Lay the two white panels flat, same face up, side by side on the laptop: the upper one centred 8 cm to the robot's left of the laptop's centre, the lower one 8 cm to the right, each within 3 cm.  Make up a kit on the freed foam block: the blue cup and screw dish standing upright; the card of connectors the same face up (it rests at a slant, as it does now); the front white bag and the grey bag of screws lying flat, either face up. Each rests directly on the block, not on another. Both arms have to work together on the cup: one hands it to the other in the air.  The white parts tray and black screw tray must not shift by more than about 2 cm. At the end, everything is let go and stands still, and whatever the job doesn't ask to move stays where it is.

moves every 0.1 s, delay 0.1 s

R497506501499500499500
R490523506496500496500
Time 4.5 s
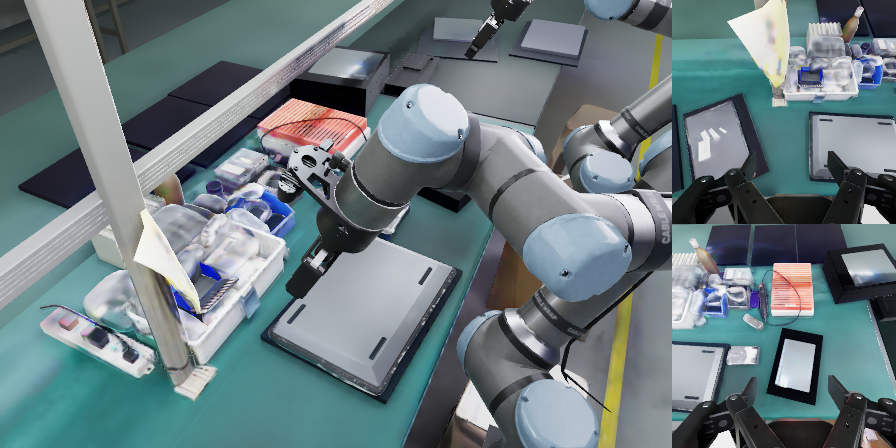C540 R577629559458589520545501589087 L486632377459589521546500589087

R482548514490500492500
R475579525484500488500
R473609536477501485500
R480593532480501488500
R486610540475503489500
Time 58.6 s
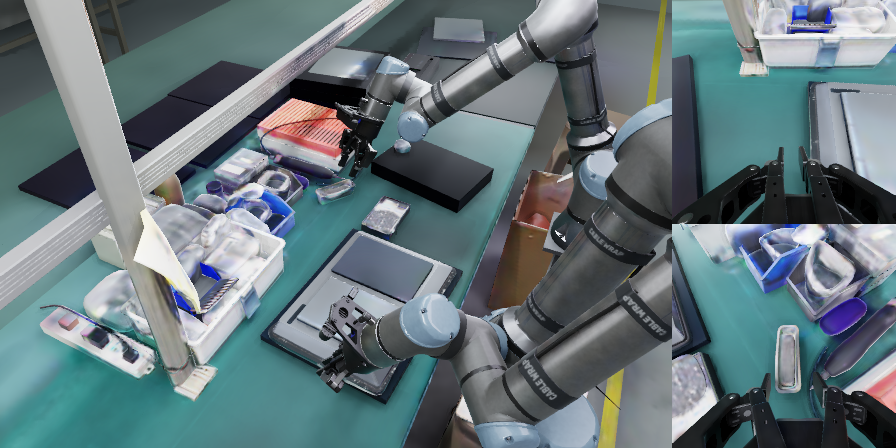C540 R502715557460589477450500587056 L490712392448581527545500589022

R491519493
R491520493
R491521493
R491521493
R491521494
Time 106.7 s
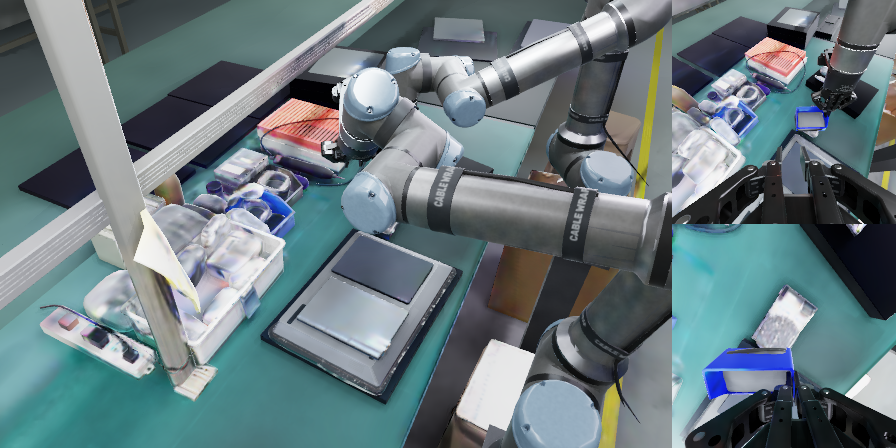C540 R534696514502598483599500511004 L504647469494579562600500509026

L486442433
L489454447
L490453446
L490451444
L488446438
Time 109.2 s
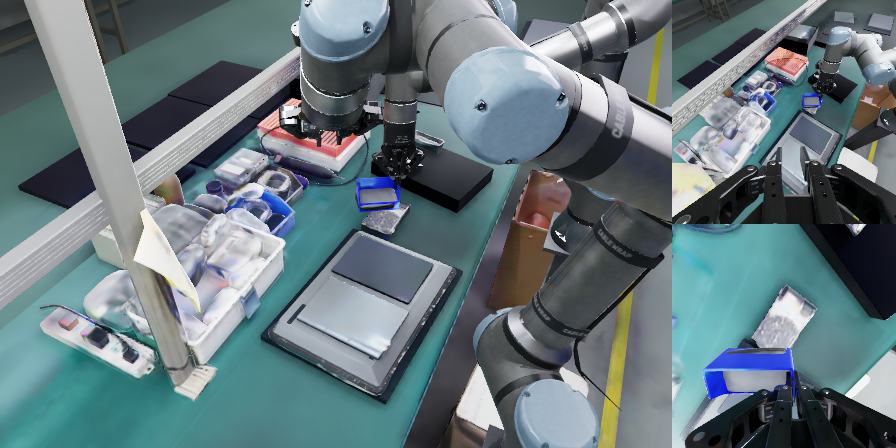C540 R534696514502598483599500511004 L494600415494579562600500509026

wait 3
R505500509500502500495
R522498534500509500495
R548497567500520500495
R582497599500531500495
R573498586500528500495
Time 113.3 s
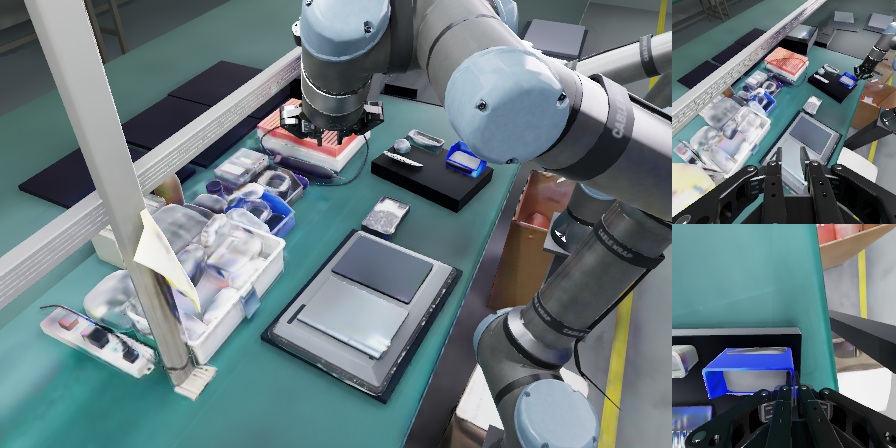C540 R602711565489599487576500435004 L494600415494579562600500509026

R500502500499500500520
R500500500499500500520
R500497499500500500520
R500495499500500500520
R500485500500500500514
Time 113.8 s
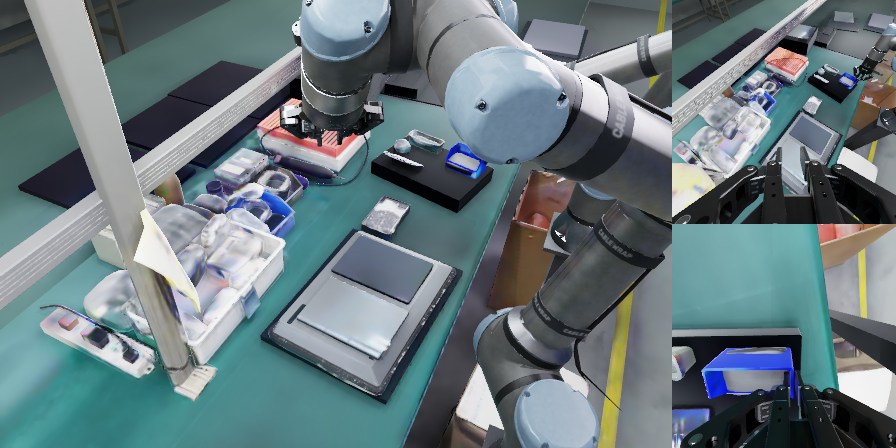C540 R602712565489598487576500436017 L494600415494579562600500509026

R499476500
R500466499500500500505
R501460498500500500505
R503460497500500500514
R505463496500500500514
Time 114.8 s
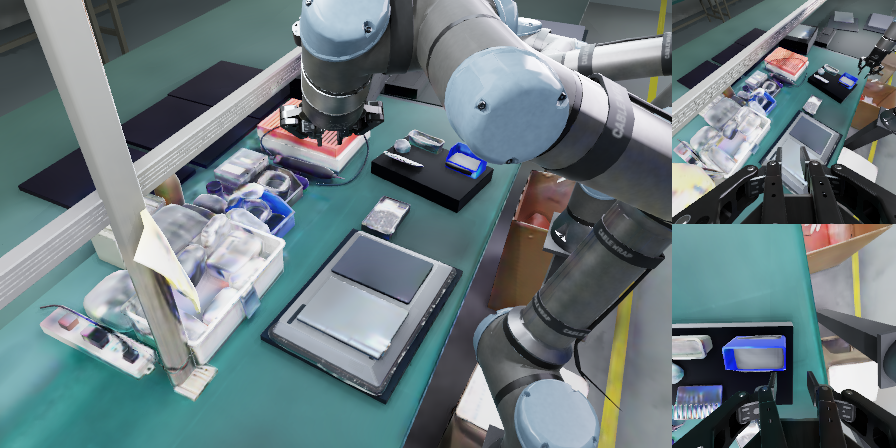C540 R604697564489598487576500435043 L494600415494579562600500509026

R500496499
R500497499
R500498500
hold
hold
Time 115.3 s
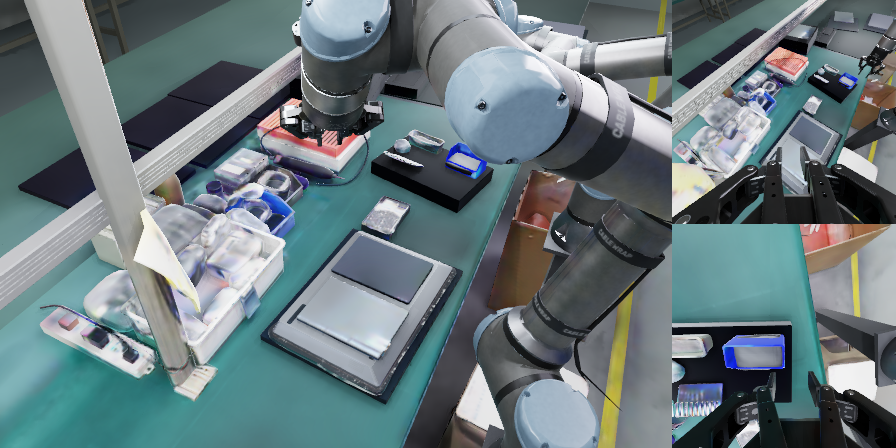C540 R604696563489598487576500435044 L494600415494579562600500509026

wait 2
R498500500500499500500
R494499501501496501500
R487498503502492502500
R477496505504487503500
R467494507505482504500
R456492508507476505500
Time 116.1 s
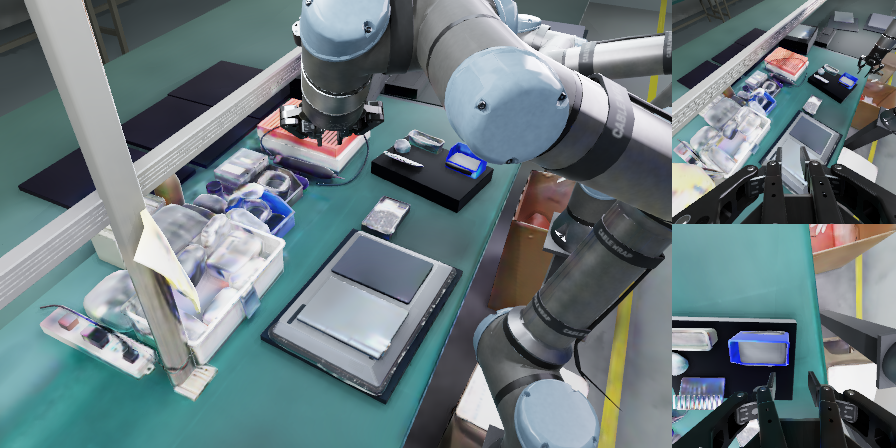C540 R602695564488598487580502440044 L494600415494579562600500509026

R445491509508471506500
R435490508509465507500
R425489506511461508500
R415488503512456508500
R406488499514452509500
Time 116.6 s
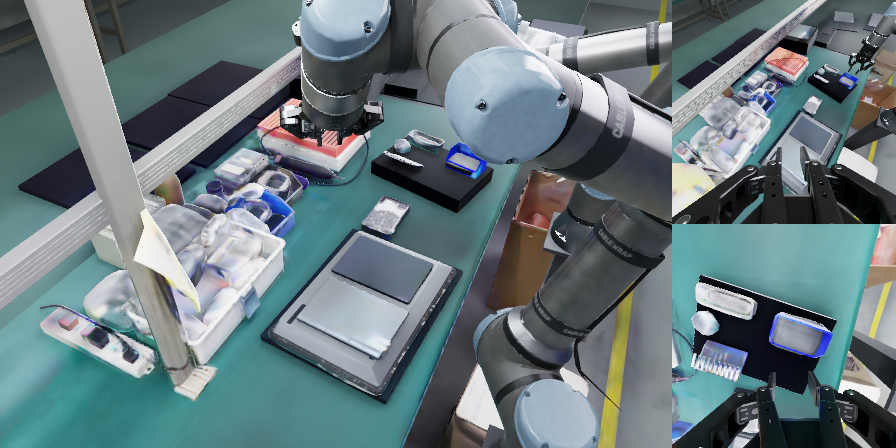C540 R585692566485598491594512468044 L494600415494579562600500509026

R398489494515449510500
R390490487516446510500
R384491480517444511500
R379493471518442511500
R375495462519440512500
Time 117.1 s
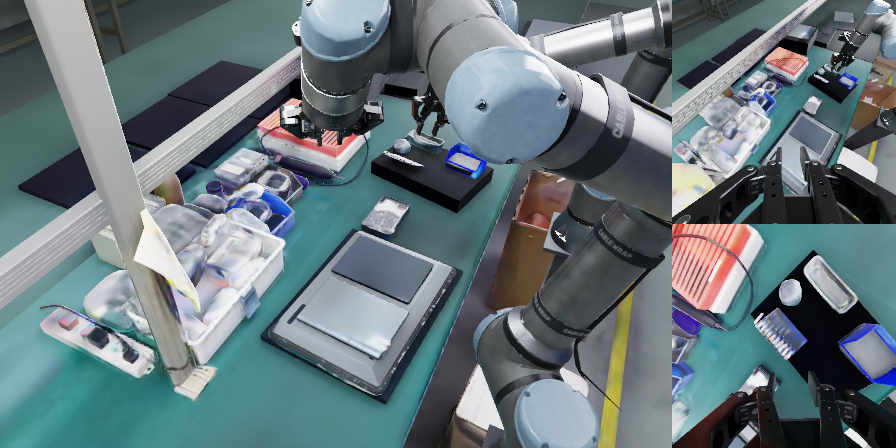C540 R554688564478597497595522523044 L494600415494579562600500509026

R404497468515454509500
R403498460516453509500
R401500452517452510500
R392502440519447511500
R385504428521443512500
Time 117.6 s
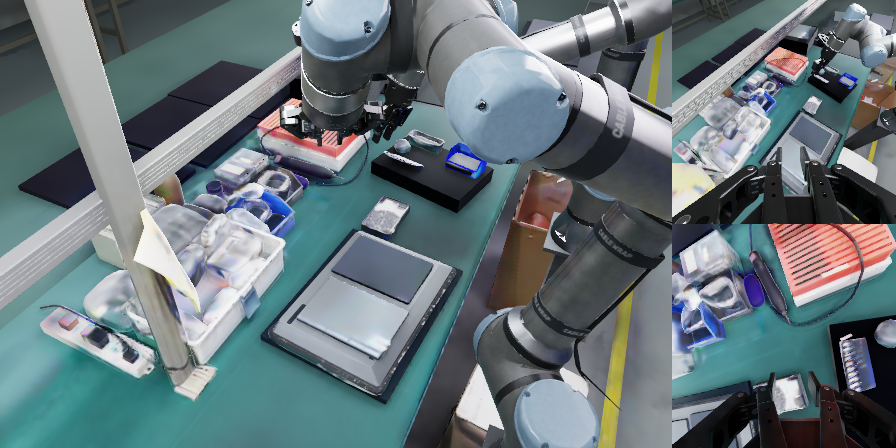C540 R522687552468595499566523572044 L494600415494579562600500509026

R411504440517455509500
R412506433518455510500
R414508425519454510500
R410510413521451512500
R429509429516461510500
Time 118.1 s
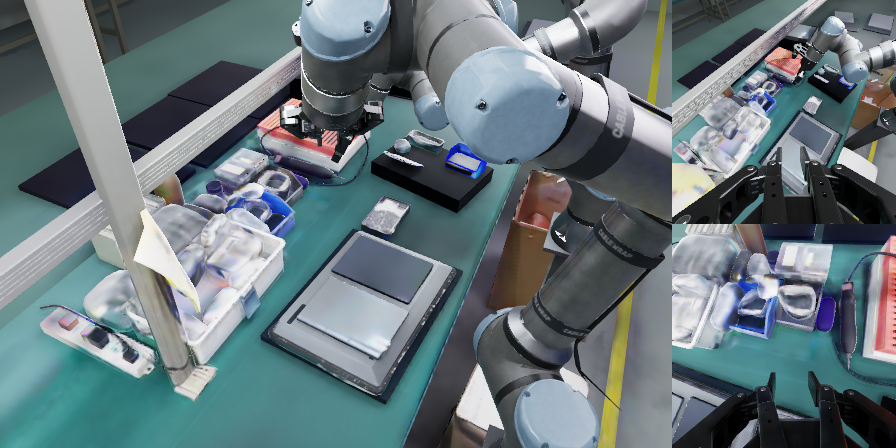C540 R493688532458591498519511598044 L494600415494579562600500509026

R430511421517460510500
R433512415518459511500
R432515405520457512500
R433517397521455513500
R438518394521456513500
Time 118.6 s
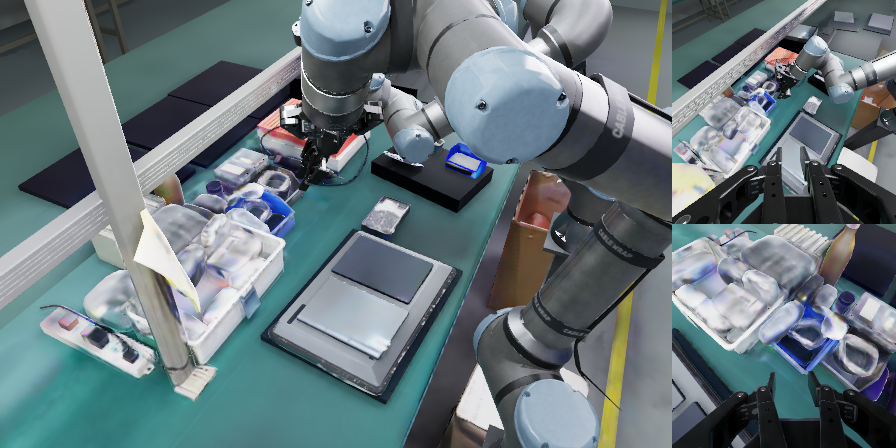C540 R471691507450586494475492596044 L494600415494579562600500509026

R445518395520458513500
R453518399519461513500
R461518405517465512500
R468517413516469511500
R475516424514473510500
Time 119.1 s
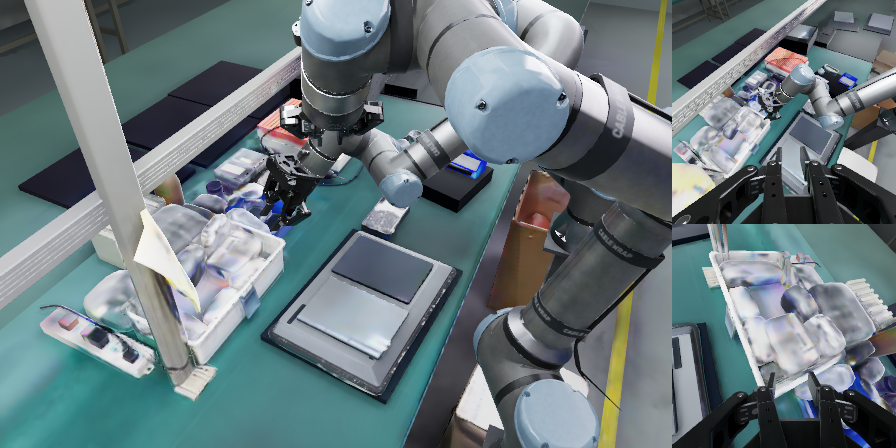C540 R455696476442581488440468574044 L494600415494579562600500509026

R480514435512478508500
R485512449509482507500
R490509463507487505500
R494507477504492503500
R497505487502496502500
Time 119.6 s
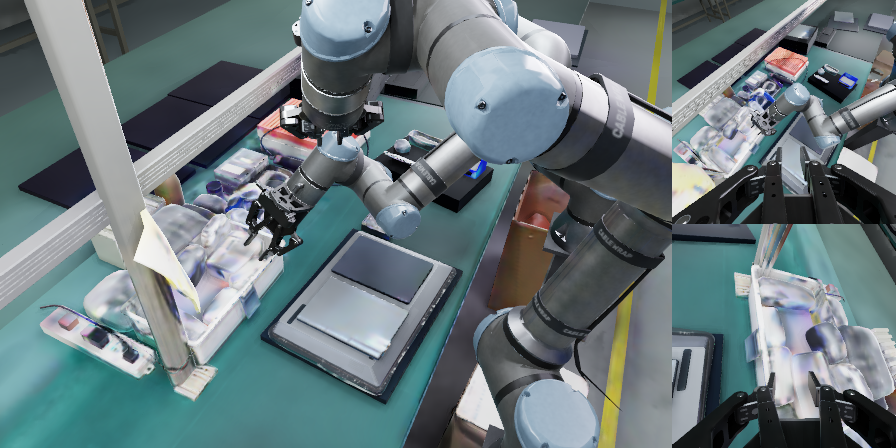C540 R450699457439577483429455555044 L494600415494579562600500509026

R499503493
R499502497
R500502499
R500502499
hold
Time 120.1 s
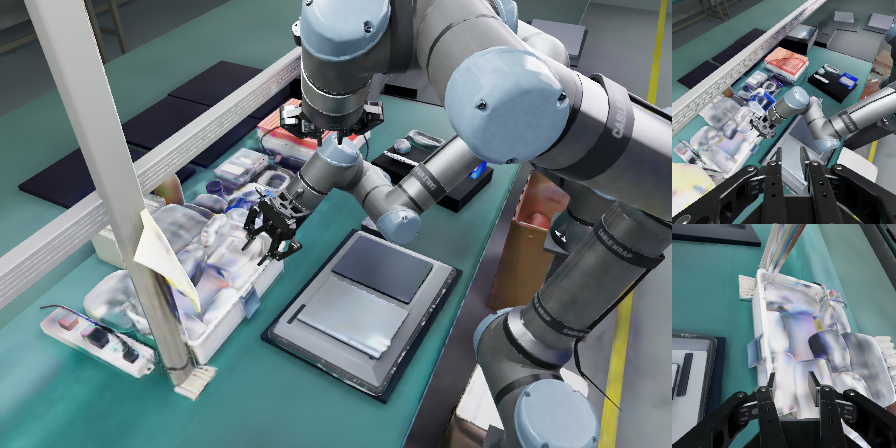C540 R449700455438576483428454552044 L494600415494579562600500509026

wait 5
R502504498498498494500
R503507496496497488500
R505511493493495481500
R506512493490494476500
R507513492488493473500
R507512492487492471500
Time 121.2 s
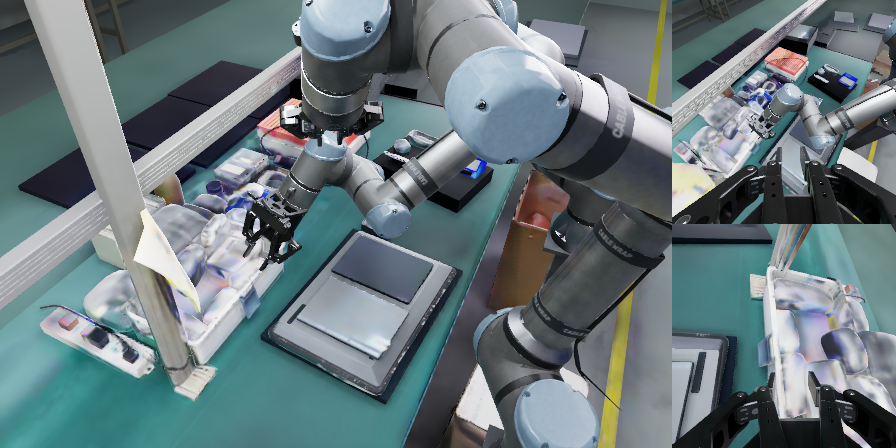C540 R450703453450583477421466551044 L494600415494579562600500509026

R507511492488492472500
R507511492489493473500
R505512493495495479500
R503514493500497484500
R502515493504499489500
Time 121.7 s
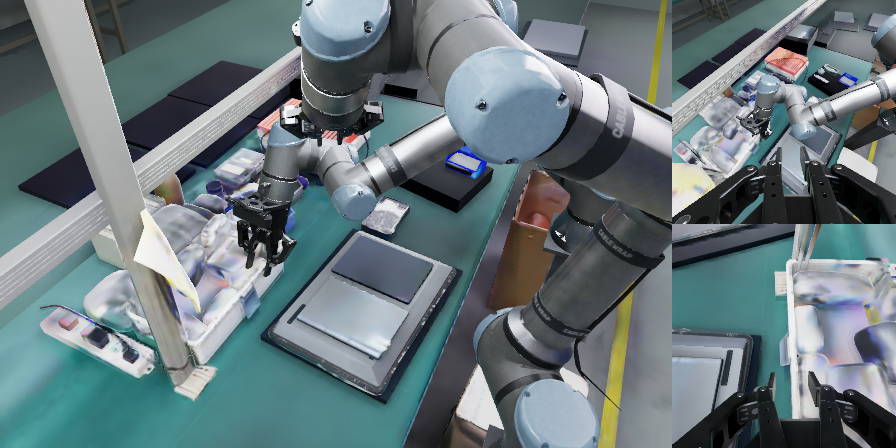C540 R453707450476591465412495547044 L494600415494579562600500509026

R501516494506499493500
R501516494506500495500
R500515495506500496500
R500512497504500498500
R499508499503500498500
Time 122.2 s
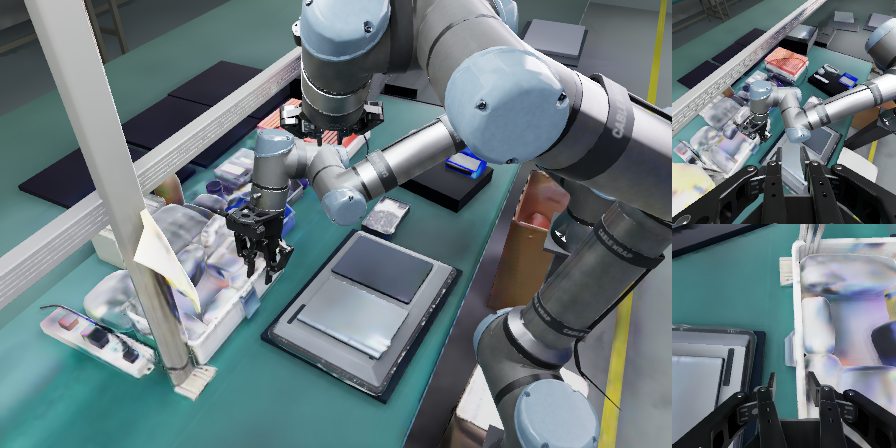C540 R453712449484594470411500546044 L494600415494579562600500509026

R497505501
R494503503
R492502502
R492501502
R493501501
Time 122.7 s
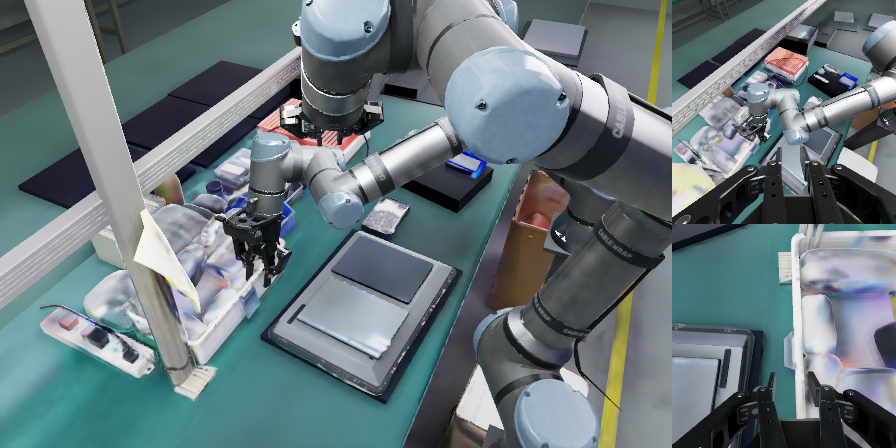C540 R452713448485595471411500546044 L494600415494579562600500509026

R494501500
R496497499499500501500
R497492500498500501500
R497483500495500503500
R496474501493500504500
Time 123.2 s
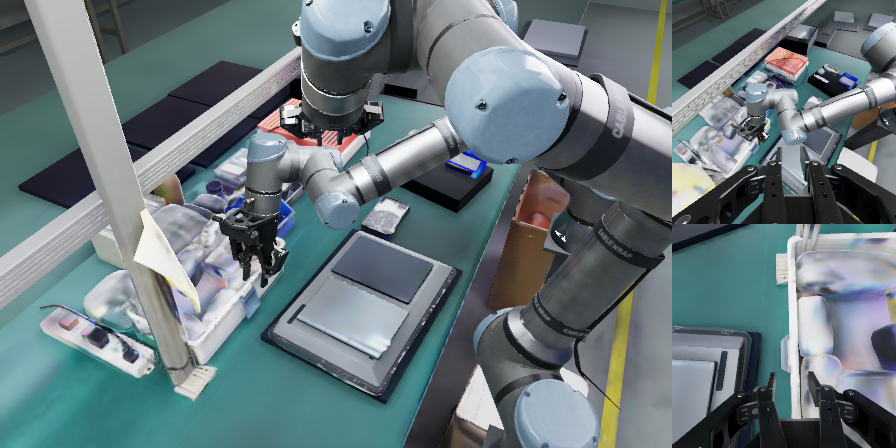C540 R451713448485595471411500546044 L494600415494579562600500509026

R491475502493499504500
R487480503495498503500
R488487503497498502500
R486491502498497501507
R486497503499497501507
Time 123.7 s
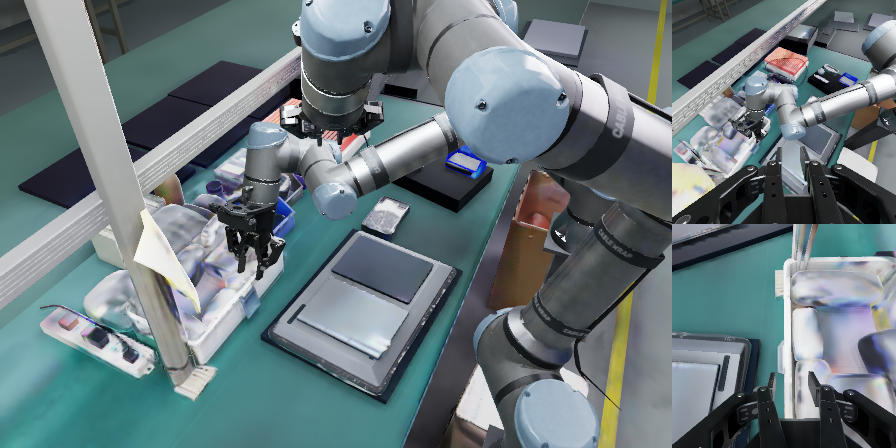C540 R448708448483592465411500545044 L494600415494579562600500509026

R486498503499497500507
R486499503499498500510
R487500503499498500506
R487500503
R488500503500498501500
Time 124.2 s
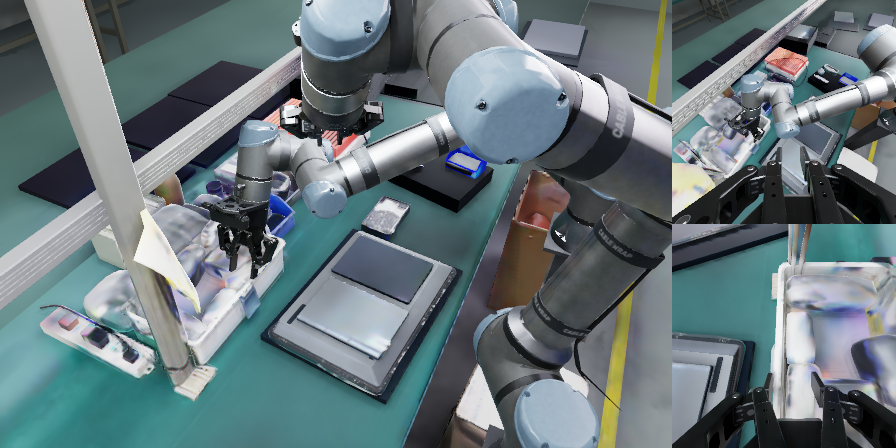C540 R444707449484592464410500543052 L494600415494579562600500509026

R491499502
R492499502
R492499502500499500500
R492499502
R492500502499499500500
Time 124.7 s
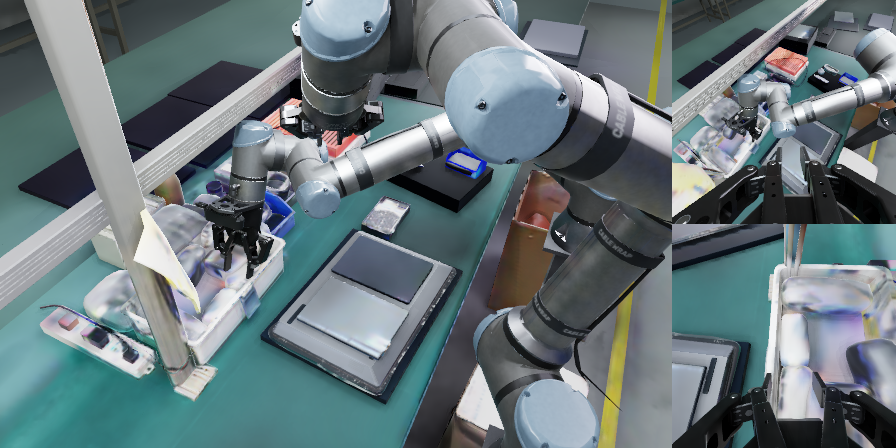C540 R442708449484592464409500541054 L494600415494579562600500509026

R493500502
R494500502
R494499502500499500500
R495499502
R495499502500499500505
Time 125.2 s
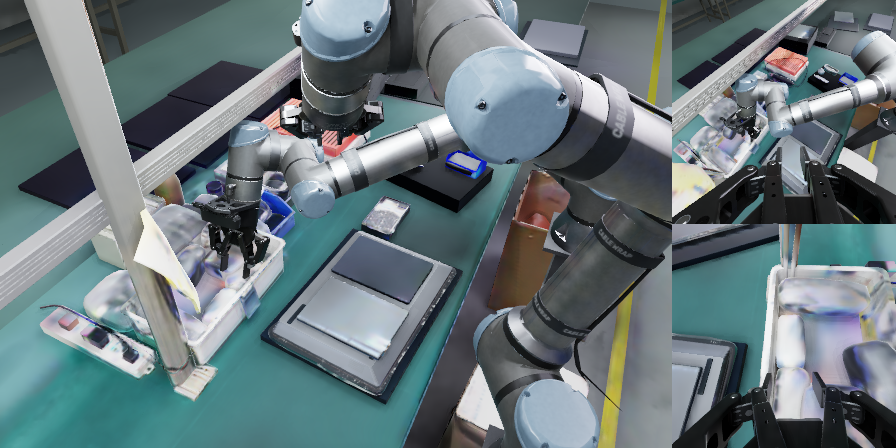C540 R440708449484592463409500540054 L494600415494579562600500509026

R495499502500499500505
R495499502500499500505
R495499502499499500505
R495499502
R496499502
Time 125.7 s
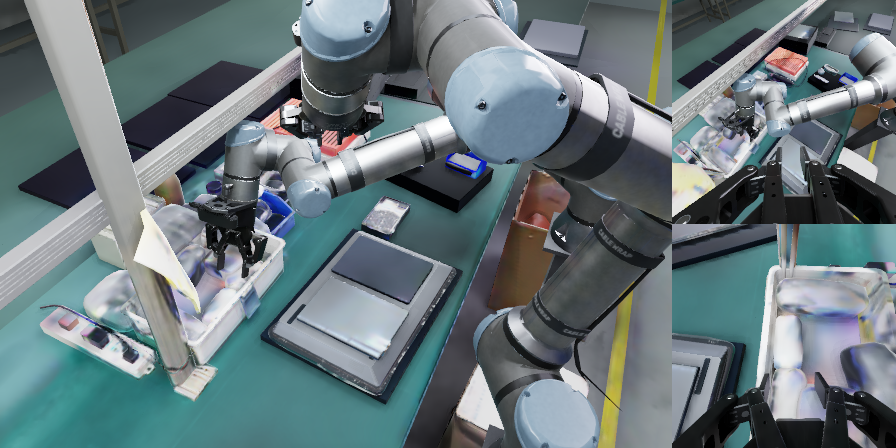C540 R438708450485592463408500539059 L494600415494579562600500509026

R496499501
R496499501500499501500
R496499501
R496499502
R497499502
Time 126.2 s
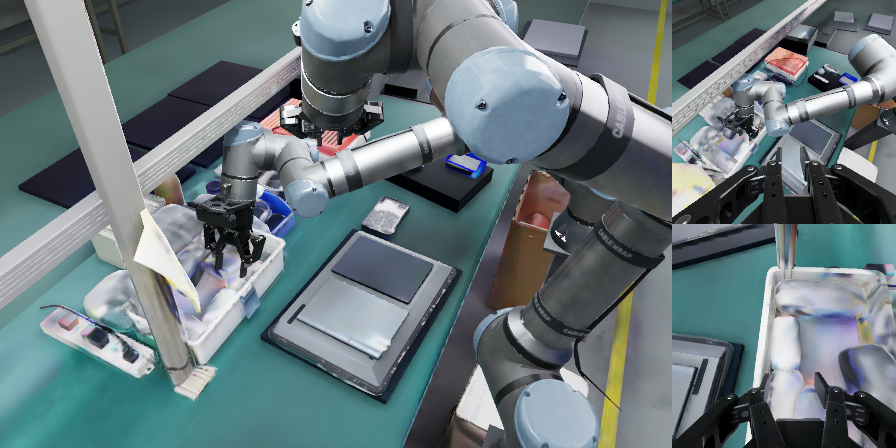C540 R437708450485591462408500539059 L494600415494579562600500509026

R498499502
R499499502
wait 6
R499504498503500498500
R498508497507500497500
R498508497507500497500
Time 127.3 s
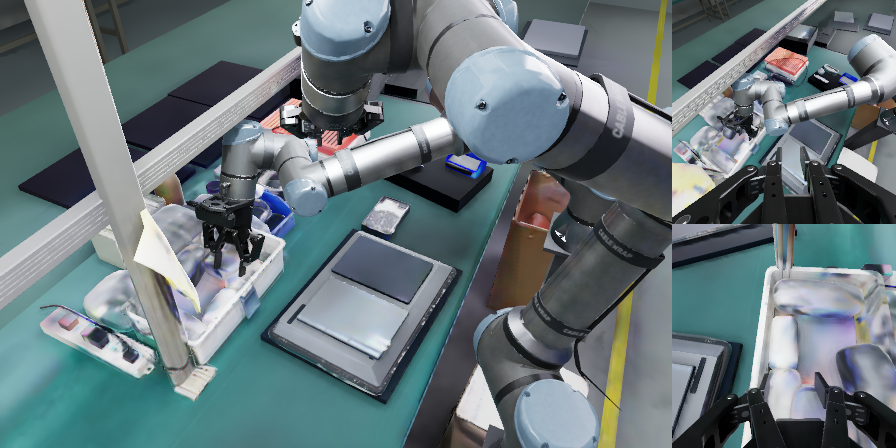C540 R437708451484592463408500539059 L494600415494579562600500509026

R499511495509500496500
R499511495509500495500
R499512495510500495500
R499510496508500496500
R500510497507500497500
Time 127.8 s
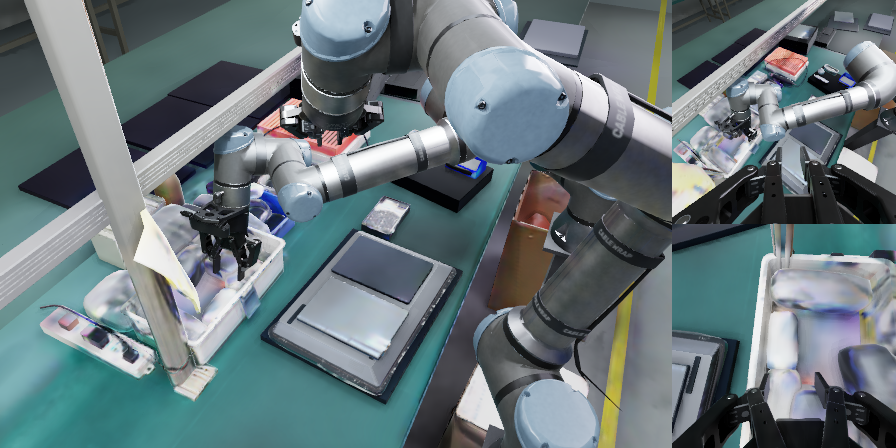C540 R436710450488595472408500539059 L494600415494579562600500509026

R500510498506501497500
R500510498505501498500
R500510498505501498500
R500510498504501498500
R500509499504501498500
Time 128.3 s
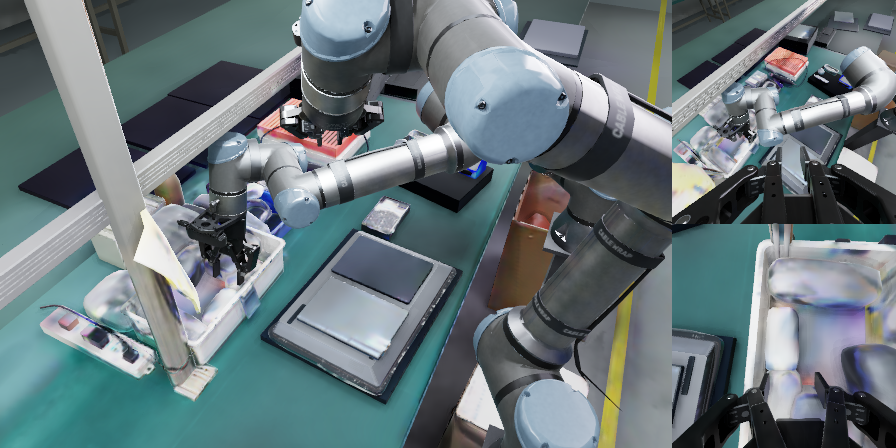C540 R436713450491597478408500539059 L494600415494579562600500509026

R501508499503501498500
R499506499
R499505500
R498503500
R498503500
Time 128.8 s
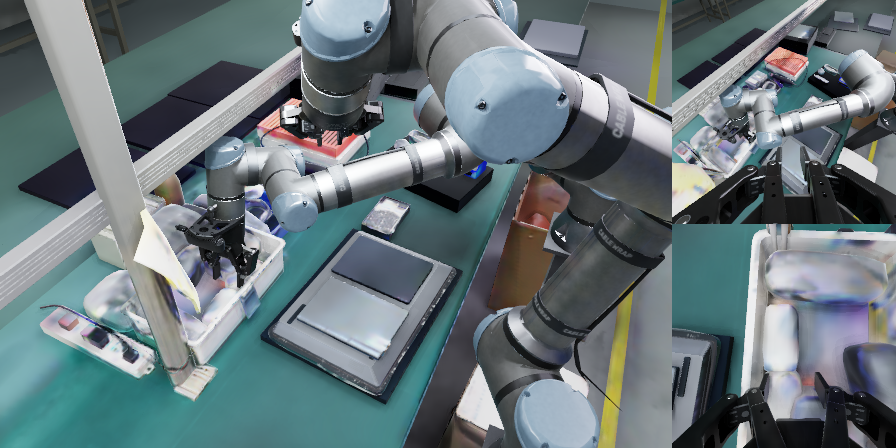C540 R436715450492598481408500540059 L494600415494579562600500509026

R497502500
R497502501
R497502501
R498502501
R499502501
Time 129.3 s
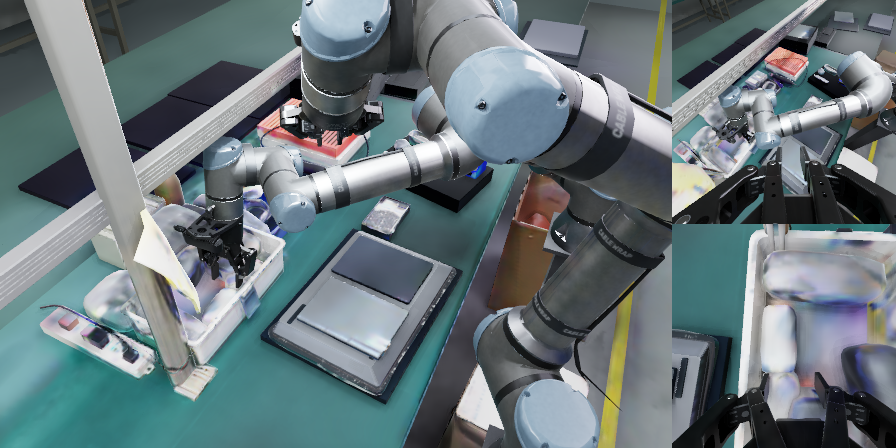C540 R435715450492598481408500540059 L494600415494579562600500509026

R501501500
R502501499
R503501498
R504501498
R504500497
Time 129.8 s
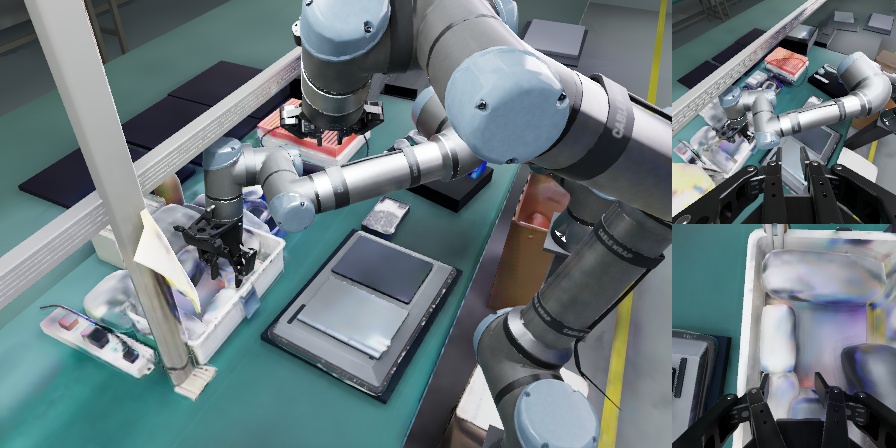C540 R435715450492598481408500540059 L494600415494579562600500509026

R504500497
R503500497
R502500497
R502500498
R502500498
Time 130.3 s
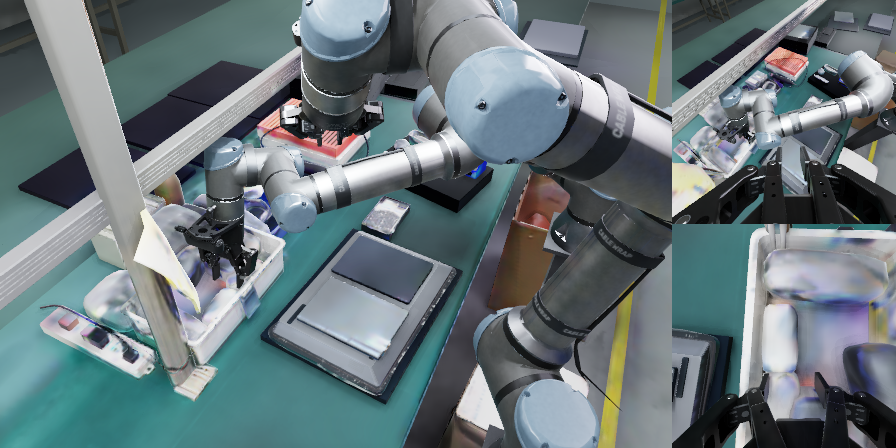C540 R435715450492598481408500540059 L494600415494579562600500509026

R502500498
R501500498
R501500498
R501500498
R500500499
R499500499
R499500500
R498500500
R497501501
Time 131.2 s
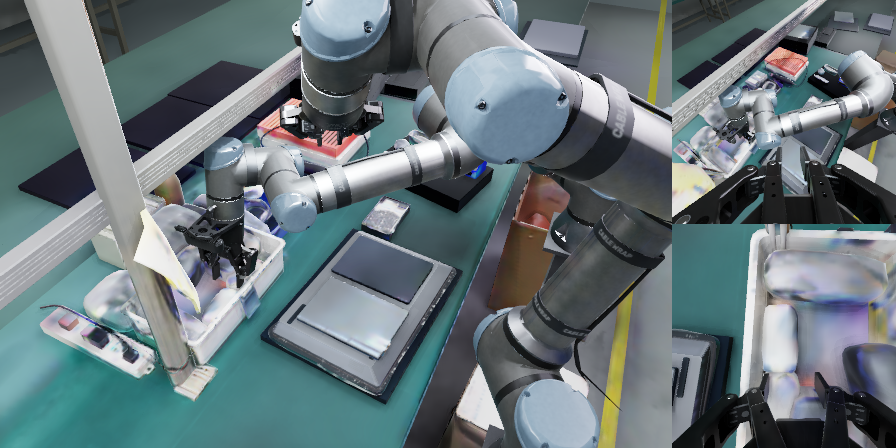C540 R435715450492598481408500540059 L494600415494579562600500509026

R497501501
R497501502
R497501502
R497501502
R497501502
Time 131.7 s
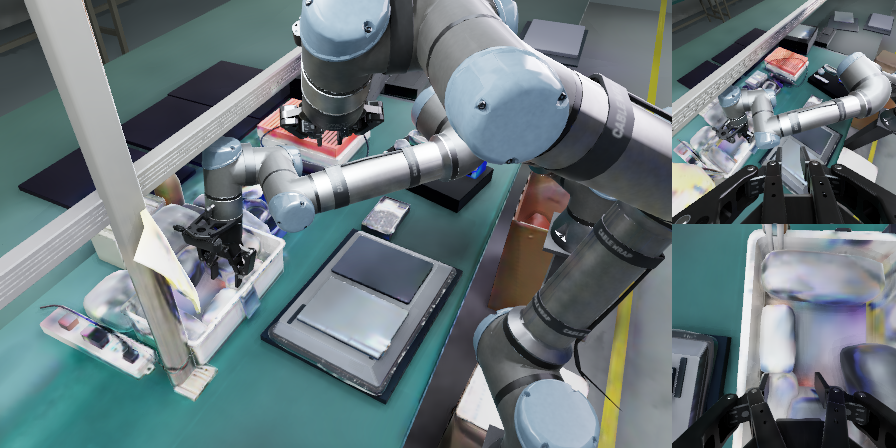C540 R434715450492598481408500540059 L494600415494579562600500509026

R497501501
R497501501
R497501501
R497501502
R498501501
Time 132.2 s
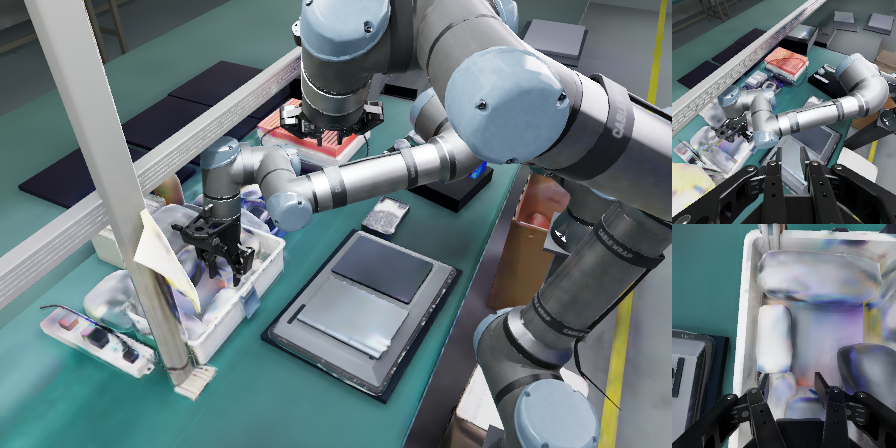C540 R433715450492598481408500540059 L494600415494579562600500509026

R499501501
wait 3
R500500500
R500499500
R500498500
R500498500
R501498499
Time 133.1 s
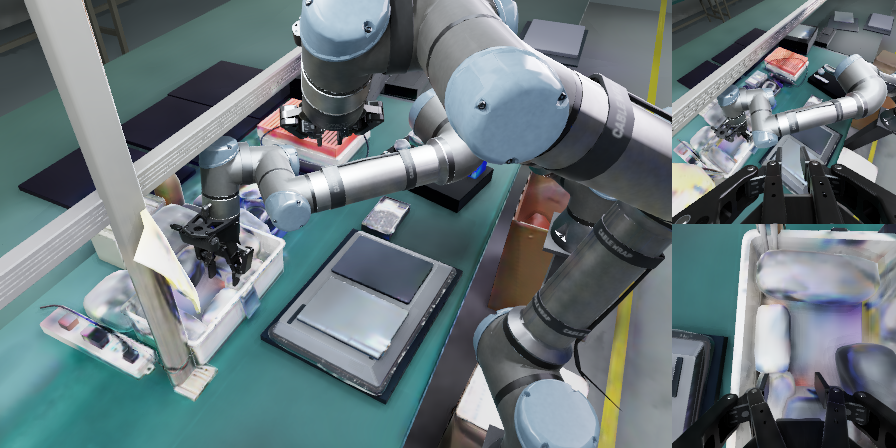C540 R433715451492598481408501540059 L494600415494579562600500509026

R501498498
R502498498
R503498497
R503498496
R503497496
R502497496
R503497496
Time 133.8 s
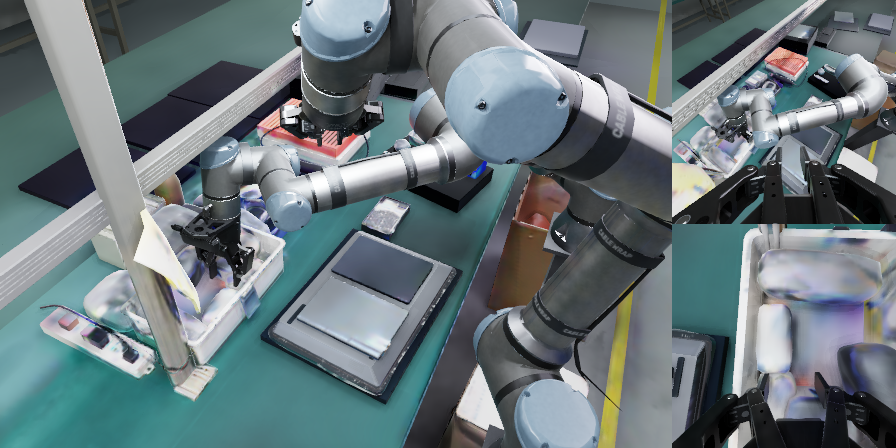C540 R434715450493598481408501540059 L494600415494579562600500509026

R503497496
R503497496
R503497495
R503497495
R503497495
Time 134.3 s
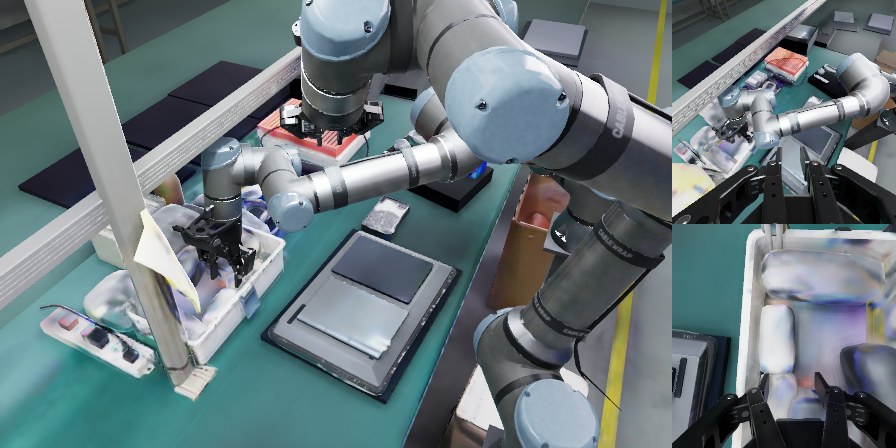C540 R434715450493598481408501540059 L494600415494579562600500509026

R503497495
R503497495
R503498496
R502499496
R502499496
